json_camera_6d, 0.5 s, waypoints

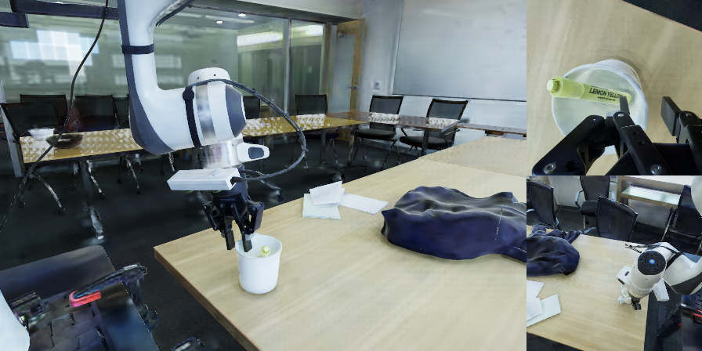R -50 143 666, 15 97 20, -86 3 51, 38. Camera 413, 1 -96 -29
{"arm": {"position": [-0.050, 0.143, 0.666], "rotation": [-0.483, 0.249, -0.839, -0.862, 0.029, 0.505], "gripper": 0.038}}

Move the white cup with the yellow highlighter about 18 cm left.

{"arm": {"position": [-0.047, 0.149, 0.669], "rotation": [-0.483, 0.251, -0.839, -0.861, 0.039, 0.508], "gripper": 0.027}}
